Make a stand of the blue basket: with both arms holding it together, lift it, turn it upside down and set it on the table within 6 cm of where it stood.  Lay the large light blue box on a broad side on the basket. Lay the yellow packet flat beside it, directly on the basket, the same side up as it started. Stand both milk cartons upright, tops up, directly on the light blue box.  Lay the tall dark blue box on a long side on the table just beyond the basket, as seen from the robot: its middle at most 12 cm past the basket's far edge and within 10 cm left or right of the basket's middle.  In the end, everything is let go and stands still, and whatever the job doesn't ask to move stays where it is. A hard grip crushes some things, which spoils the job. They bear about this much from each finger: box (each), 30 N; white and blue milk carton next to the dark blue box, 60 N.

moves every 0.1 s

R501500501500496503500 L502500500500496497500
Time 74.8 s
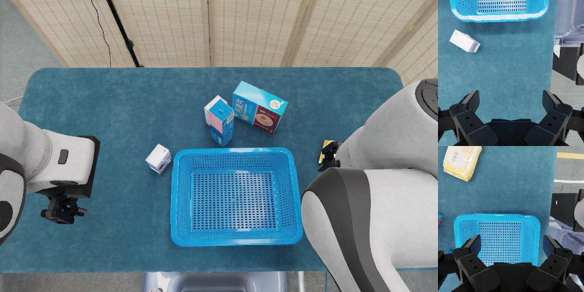C567 R556636281502600498504498400085e559549164 L434634281500600500501500400085e434548162

R501500502500492506500 L503500501499493494500
R503501504500486511500 L506501502498487490500
R503502506500482515500 L509502503497483486500
R501504508500480518500 L510504503496480484500
R500506509500479519500 L510506504494479483500
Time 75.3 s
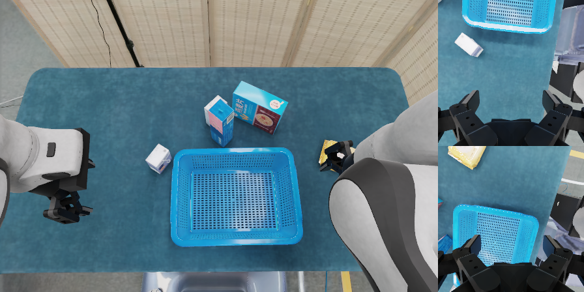C567 R559636281490599498522500402085e563549164 L436634281512599500516498401085e434548163

R500508511501479519460 L510509504492479483460
R500510512502479519460 L510511505491479483460
R501511513503479519460 L510513505490479483460
R502512513503479519468 L509514505489480483469
R503513513504479519484 L509515505488480483485
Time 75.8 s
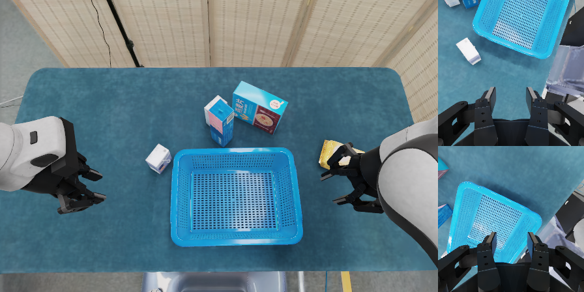C567 R561639283468595497546512412039e569547170 L439636282532595499539486409039e432546167

R504513513505479519493 L508515505487480483494
R505515513506480519500 L508517505486481484500
R506516512507480518500 L508517505485481484500
R507517512507481518500 L508518505485482483500
R508518512508481518500 L508519505484482483500
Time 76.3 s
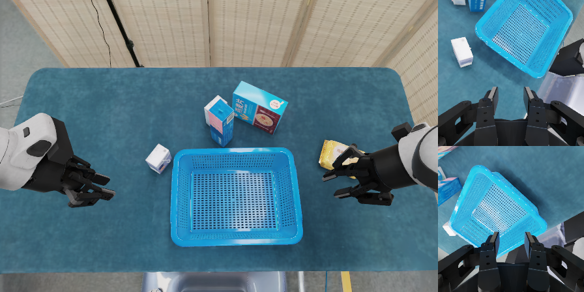C567 R563644286449586496561533428036e575545179 L441642284550586497554466423036e431544175

R508519512509481518500 L507521505483483483500
R509520511509481518500 L507522506483483483500
R509522511510482518500 L507523506482484483500
R509523511510483518500 L507524507482484484500
R509526512511483518500 L508526507481485484500
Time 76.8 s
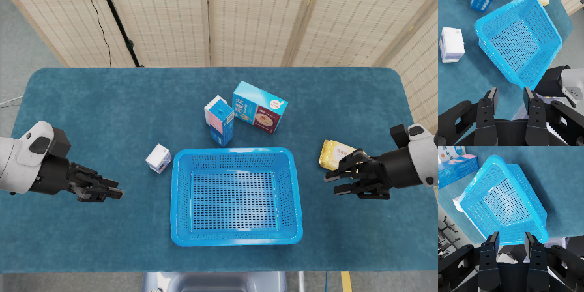C567 R566650289431572495564558449036e577543194 L443649284567574495560443443036e429542187

R509528512512484517500 L509527508480486484500
R509532513513484516500 L511530508480486483500
R510535513513485515500 L511532509479487483500
R509540512514486514500 L513535509479488484500
R508544512514486514500 L514537509478488484500
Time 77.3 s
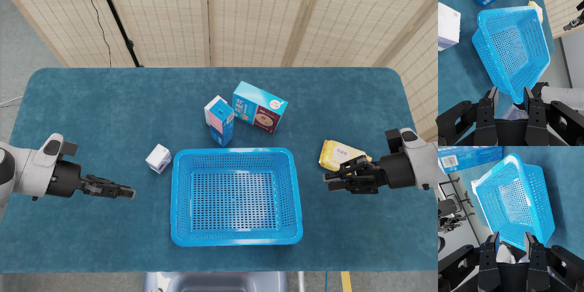C567 R567658292417555494554580473036e568545221 L447659285580559494554423467036e427542204

R506545510514488513500 L516538509479490485500
R504543509512489513500 L516536508480491486500
R502537508511492512500 L515532508483493488500
R500528507509494511500 L513527508486494490500
R500520507508496509500 L512522508489496492500
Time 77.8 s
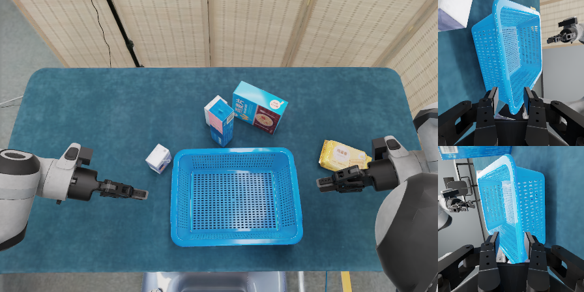C567 R568672293411544491545589491036e562556247 L452671285588546492545411489036e426546223

R499514507507497508500 L512517507491497493500
R499510507506498507500 L511513506493497494500
R499509507505498506500 L510511506493498495500
R499509506504499506500 L510510506494498495500
R499510505504499506500 L510510506494498495500
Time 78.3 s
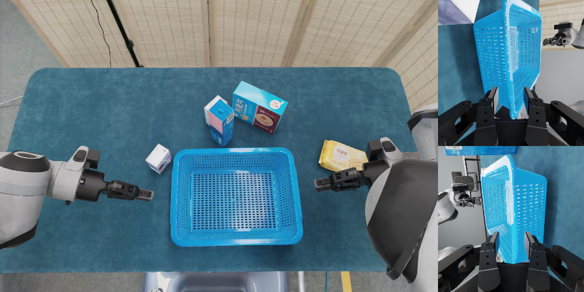C567 R567675294408539490539592498036e564561252 L455675286591542491541409496036e425548230

R499511505504499506500 L510511506494498495500
R499510504503499505500 L508509505495498496500
R500508504502500504500 L506507505496498496500
R500506504502500503500 L505505505496499497500
R500504504 L504503505497499497500
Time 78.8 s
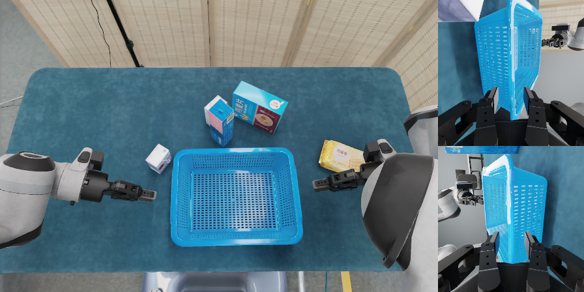C567 R567677294408537490537593500036e564563255 L456677286591540491540408499036e425550234

R500503504 L504502505497499497500
R500502504 L504502505498499498500
R501503503 L503503504
R501503502 L502503503
R501503501 L502502501
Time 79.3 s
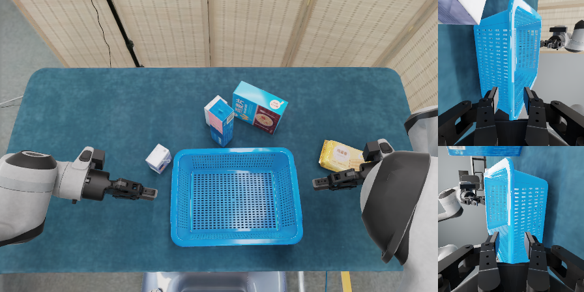C567 R567677295407535491535594502036e565564256 L456677287592538491538407501036e425551235

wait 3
R499498500
R499498500
R499498499
R499498499
R499498499
R499498499
R499498499
R499498499
R499498499
R499498499
R499498499
R499498499
hold
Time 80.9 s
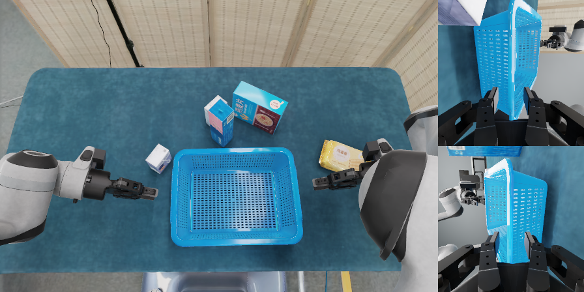C567 R567678295407535491535594502036e565565257 L457678287592537491538407501036e426551236

hold
R499500498
R500500498
L500501498
L500501498
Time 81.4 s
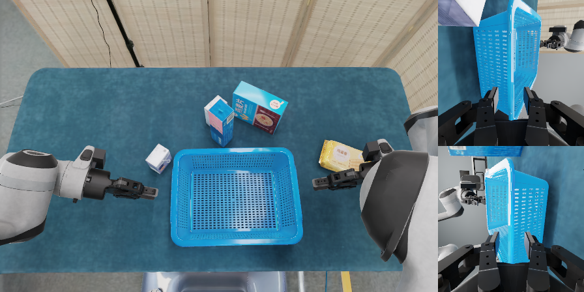C567 R567677295407535491534594502036e565565256 L457677287592538491538407501036e426551236

hold
hold
hold
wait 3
R489504496499501499500 L509505500500501500500
R479507494 L517509499
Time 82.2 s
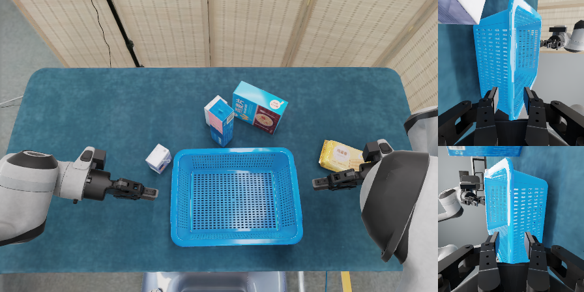C567 R566678294407535491535594501036e565564256 L457678287592538491538407501036e426551236

R477507493 L520510499
R473507495 L522512499
R475507499 L520512499
R477506502501503501500 L517511499
R483505504501503501500 L511510500
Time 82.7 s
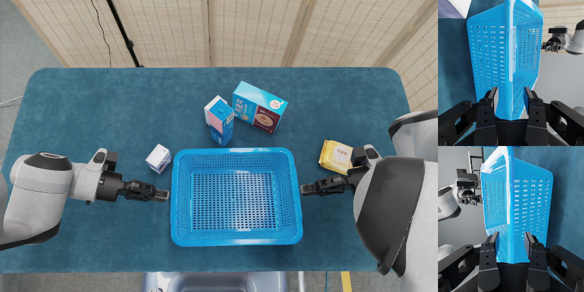C567 R559680291407536490536593500036e562563254 L464680286592538490538408501036e428551236

R486504505501503501500 L509510500
R488504505501503501500 L508510501
R487504506 L509510501
R486504506 L511511500
R487504506 L510511500
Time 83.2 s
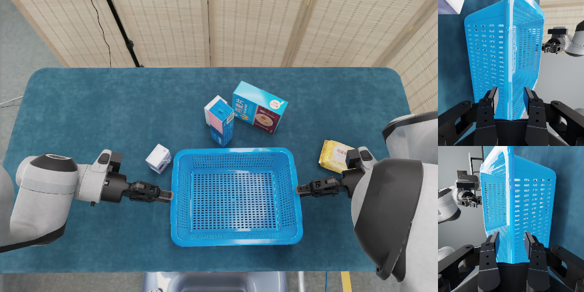C567 R556681291407536491536593500036e561562254 L467680286592538491538408502036e429551236

R488503506 L509510500
R490503506 L507510501
R493502506 L504509501
R495501506 L502509502
R496501506 L502508502
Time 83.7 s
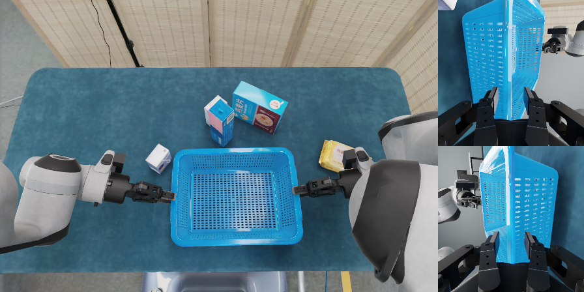C567 R554682291407536490536593500036e560562254 L468681286592538490539408502036e429551236

R497500506 L501508502
R497500506501502501464 L501508502501502499464
R497500505501501500464 L500508502501502499464
R497500505501501500466 L499506503501501499467
R497501504501501500481 L498503504500501499482
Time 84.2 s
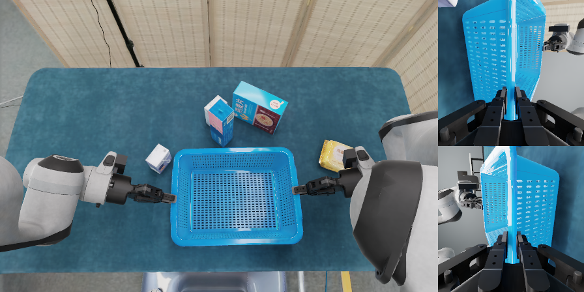C567 R554682291407536491536593501011e560562253 L469682285592537490538407500010e429552238

R498502504501501500489 L499501504500501500490
R498502503500501501489 L499501503500501500490
R498502502500501501489 L499501502500501500490
R499502501
hold
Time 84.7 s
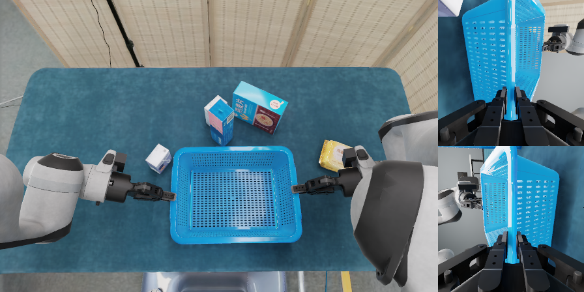C567 R553682292407536492536593501011e561561253 L468682287592537490538407500010e429553239

hold
L500501498
R499488500497500501490 L500487497496500499490
R499475499494500501490 L500473497493500499490
R499465498485500503490 L500462496484500497490
R499457496479500505490 L500453493477500495490
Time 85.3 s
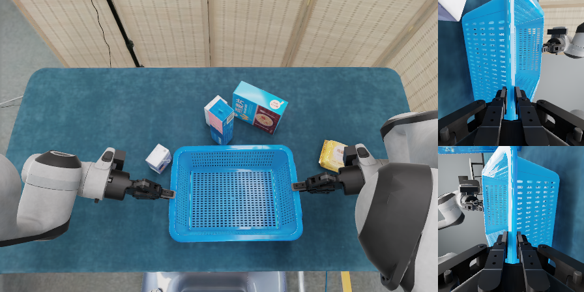C567 R553680293407535493535593496011e561561252 L468681288593536490537407504010e429553239

R499454493474498506490 L500447490473501494490
R500455491472497507490 L501445489471501493490
R501459489472496507490 L502446487471501493490
R502463487471496507490 L503448486470500493490
R502466485471495506490 L503451485470500494490
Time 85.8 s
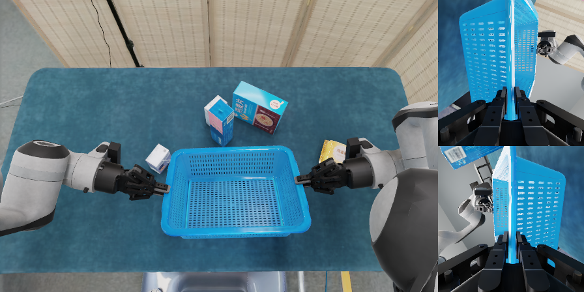C567 R552666294403523488526588461009e563558249 L467667288596521483526412539010e427552238

R502469484470495506491 L503453484470500494490
R502473484470495506491 L503457484470500494490
R502477484470496506491 L503460484470500494491
R502483483470496505491 L503466485470500494491
R503489483470496505492 L503471487470499494491
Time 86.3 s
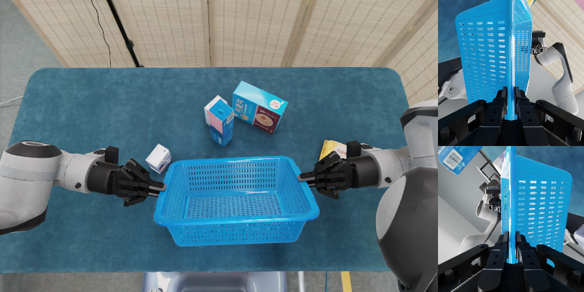C567 R551657292402511486518571432008e564558249 L466658286598508482518429568009e425552238

R503494484470496505492 L503476488470498494491
R503498485470497505492 L504481489470497494491
R503500486470498505492 L504484491470495494491
R503500488469499505492 L504486493469494494491
R503499490469500505492 L504486494469494494491
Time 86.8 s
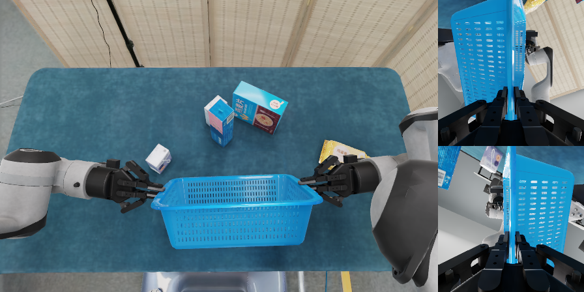C567 R551658289401504486514543411008e565561252 L466656284599498486511456589008e424554240

R502497492470501506492 L503486495469494494492
R502496493470503505492 L503486495470493494492
R502495493470504505493 L503486495470492495492
R502494493471507505493 L503486493471490495492
R503493493472509505493 L504485492471489495493
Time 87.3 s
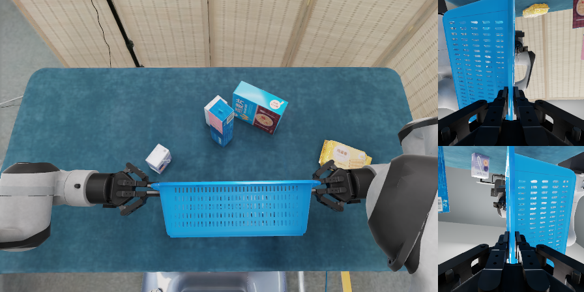C567 R551659288400498492508509401008e565563254 L466656286600491499500490599007e423555241

R503492494473512504493 L505485490472488496493
R504491495474513503493 L505484490472487497493
R504490496474512501493 L506483490472488499493
R503490496474511499493 L505481491471488500493
R502489498474510497493 L504480491472489501493
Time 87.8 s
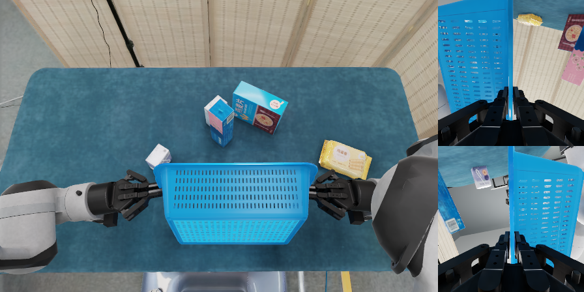C567 R552660286400497506494474404007e565561252 L466658287598492517485524596007e423552237

R502490500474510496493 L504481491472490501493
R503493501474510495493 L505484491472490502493
R504496501474510495493 L506487491472490502494
R504501501474510495493 L507492493472490503493
R505505500475509494493 L507496494472490503493
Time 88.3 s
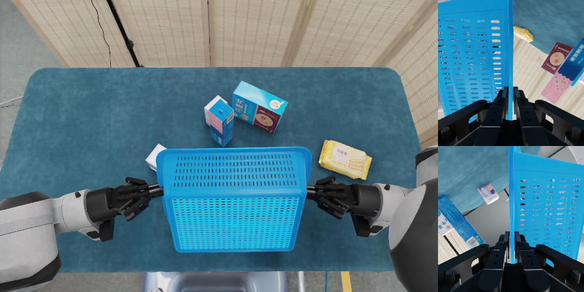C567 R552661286402509516482444419007e564554244 L466660287596505529473554580007e424547227

R505508500475508494493 L507500495472491503493
R506512502475508493493 L508503494473491503493
R506515503474508492493 L509506494473492503493
R507517504474508491493 L509508494472492504492
R507518504475507490493 L510509494472493504492
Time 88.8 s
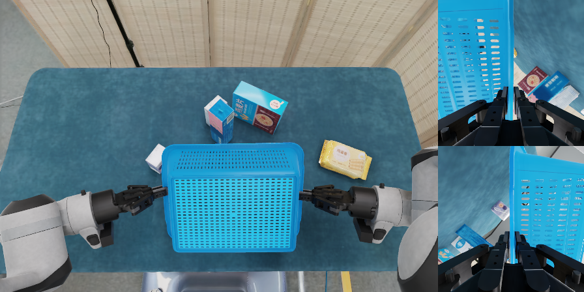C567 R552668286405524518470423444008e562551239 L466669288591523533461575553008e427545222

R506519505475506490493 L510509495473494504492
R506519505475505490492 L510509495473494504492
R505519504474504490492 L509510495473495505491
R505518503475503490492 L510509497474496505491
R506516503477502490492 L510507497477497505491
